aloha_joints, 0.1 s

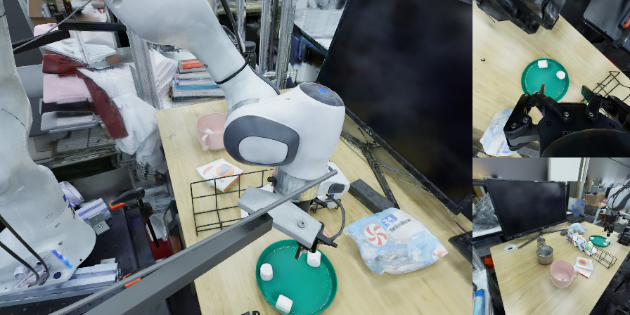R joints -4 14 -24 -132 1 140 -58, 430 -256 120, -14 -4 -99, -47 88 3, 88. Camera 202 -527 667, 33 68 -66, 90 -43 0
[-0.075, 0.252, -0.419, -2.309, 0.019, 2.441, -1.009, 1.00]

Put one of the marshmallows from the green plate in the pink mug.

[-0.100, 0.403, -0.461, -2.235, -0.006, 2.522, -1.172, 1.00]
